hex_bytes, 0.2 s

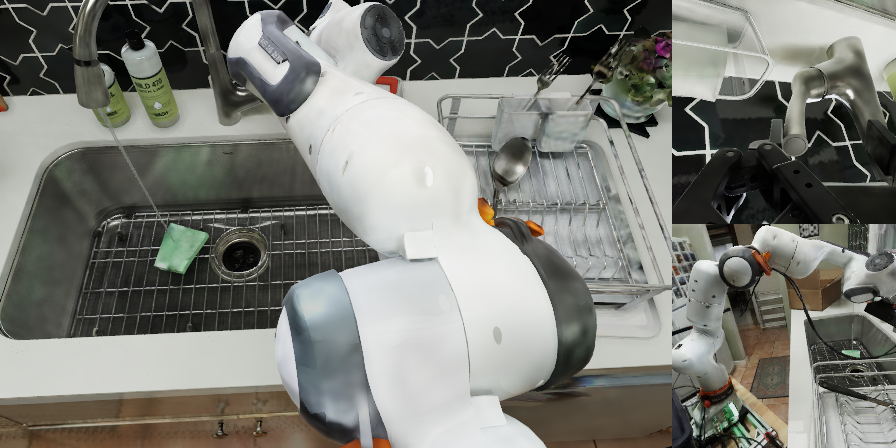R -106 623 708, -47 69 55, -86 -20 -48, 63. Camera 764, -1 84 54, 100 1 0

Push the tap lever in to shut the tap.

7FF89F7E5800800800464
